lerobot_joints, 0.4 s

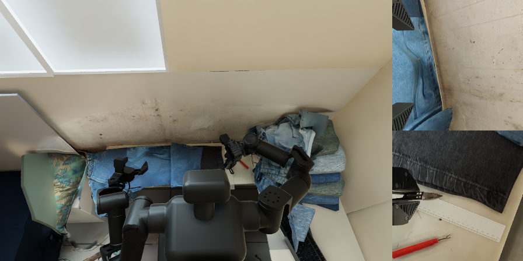R joints -61 -54 76 -104 -143 57 -71, 360 -200 38, 0 0 -100, 35 -94 0, 16. L joints 28 16 37 -149 15 63 -36, 381 344 141, 80 -21 -57, -26 -97 1, 108. Camera -134 41 1251, 53 -3 -84, -4 -100 1
{"right_j1.pos": -61.2, "right_j2.pos": -53.6, "right_j3.pos": 75.8, "right_j4.pos": -104.2, "right_j5.pos": -143.0, "right_j6.pos": 57.0, "right_j7.pos": -71.1, "right_grip.pos": 14, "left_j1.pos": 28.3, "left_j2.pos": 16.3, "left_j3.pos": 37.3, "left_j4.pos": -148.9, "left_j5.pos": 14.9, "left_j6.pos": 62.7, "left_j7.pos": -36.3, "left_grip.pos": 100}

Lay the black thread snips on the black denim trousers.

{"right_j1.pos": -62.8, "right_j2.pos": -48.2, "right_j3.pos": 79.8, "right_j4.pos": -105.4, "right_j5.pos": -148.1, "right_j6.pos": 38.3, "right_j7.pos": -77.0, "right_grip.pos": 0, "left_j1.pos": 28.3, "left_j2.pos": 16.3, "left_j3.pos": 37.3, "left_j4.pos": -148.9, "left_j5.pos": 14.9, "left_j6.pos": 62.7, "left_j7.pos": -36.3, "left_grip.pos": 100}
